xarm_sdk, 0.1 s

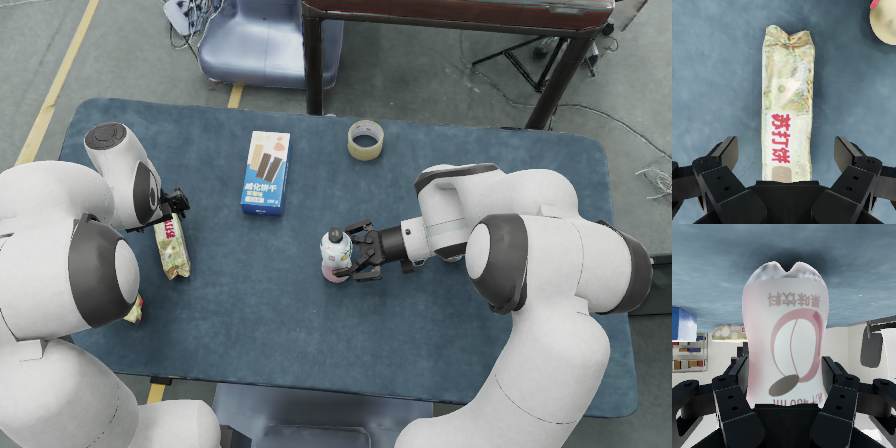R 426 -16 81, -20 94 -29, -98 -21 0, 60. L 471 380 99, 0 0 -100, -42 91 0, 82. Camera -22 -35 1162, 44 2 -90, 8 -100 1
right.set_servo_cartesian([426.4, -16.0, 81.4, 180.0, 73.3, -77.9])
right.set_gripper_position(604)
left.set_servo_cartesian([471.0, 380.2, 98.6, -179.9, -0.2, -155.3])
left.set_gripper_position(818)

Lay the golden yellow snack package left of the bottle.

right.set_servo_cartesian([426.4, -16.0, 81.4, 179.5, 73.3, -78.4])
right.set_gripper_position(210)
left.set_servo_cartesian([471.2, 381.2, 79.4, -179.9, -0.3, -155.1])
left.set_gripper_position(817)
